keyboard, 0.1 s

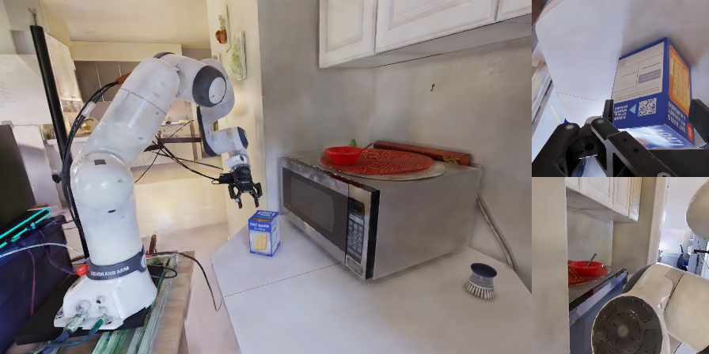R -83 394 974, 19 77 -61, 86 16 48, 71. Camera 537, -1 27 96, 100 4 0

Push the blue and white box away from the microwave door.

> d2 f12 s1 x1
